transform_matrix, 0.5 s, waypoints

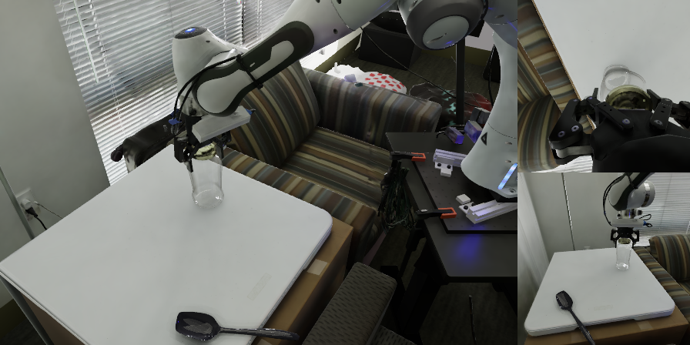R 726 -32 127, -1 0 -100, 80 60 -1, 88. Camera 594 775 760, 0 -77 -63, -100 0 0
matrix: -0.602 0.799 -0.009 0.726 0.799 0.602 -0.002 -0.032 0.004 -0.008 -1.000 0.127; gripper: 0.088

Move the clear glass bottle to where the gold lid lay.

matrix: -0.593 0.806 -0.005 0.729 0.806 0.593 -0.001 -0.031 0.002 -0.005 -1.000 0.124
